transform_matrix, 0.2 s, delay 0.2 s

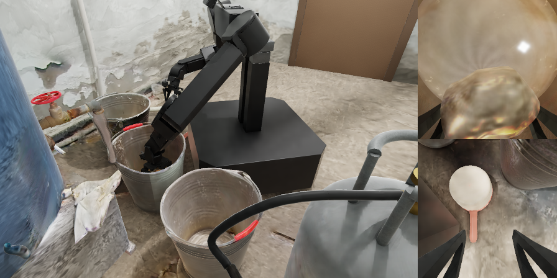R 390 -304 270, 32 37 -87, 76 -65 0, 59. L 490 176 108, -1 11 -99, -75 -66 -6, 87. Base. Camera 422 1120 956, -15 -81 -56, -98 18 0
right matrix: 0.570 0.757 0.321 0.390 0.662 -0.654 0.367 -0.304 0.487 0.003 -0.873 0.270; gripper: 0.059
left matrix: 0.661 -0.750 -0.010 0.490 -0.745 -0.658 0.105 0.176 -0.085 -0.062 -0.994 0.108; gripper: 0.087
base: 0.000 0.000 0.000

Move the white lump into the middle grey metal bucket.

right matrix: 0.569 0.757 0.321 0.390 0.662 -0.654 0.367 -0.304 0.487 0.004 -0.873 0.269; gripper: 0.060
left matrix: 0.619 -0.785 -0.015 0.487 -0.776 -0.614 0.141 0.182 -0.120 -0.075 -0.990 0.061; gripper: 0.082
